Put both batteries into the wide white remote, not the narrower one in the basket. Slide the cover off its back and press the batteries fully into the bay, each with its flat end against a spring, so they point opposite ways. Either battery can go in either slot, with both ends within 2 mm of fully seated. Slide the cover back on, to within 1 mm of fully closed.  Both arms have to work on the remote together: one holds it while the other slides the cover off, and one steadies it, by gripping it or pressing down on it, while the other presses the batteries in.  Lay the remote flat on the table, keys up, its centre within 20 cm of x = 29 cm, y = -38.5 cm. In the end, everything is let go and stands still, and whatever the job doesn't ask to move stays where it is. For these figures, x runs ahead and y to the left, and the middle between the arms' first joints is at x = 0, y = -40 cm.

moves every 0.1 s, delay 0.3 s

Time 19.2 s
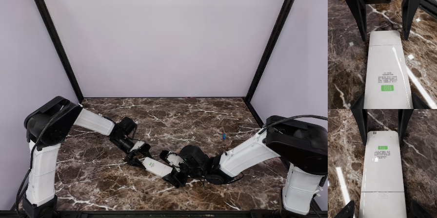C541 R505669336432566533546502589054 L482671347575556464456502410054

R501500500500500499489
R505500497
R510501495
R516501492
R522501489500500500490
R532501483
R539500481
R540501481
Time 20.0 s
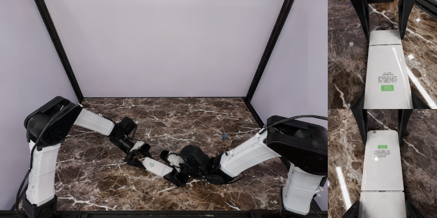C541 R507669335433566533545502589054 L482671347575556464456502410054

R538502482
R526502488
R518504491501500501490
R510502495
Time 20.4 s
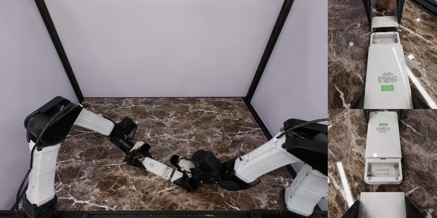C541 R518670329433567533545502589054 L482671347575556464456502410054

R507501497
R506500498501500501525
R506499498501500501525
R507499498501500501520
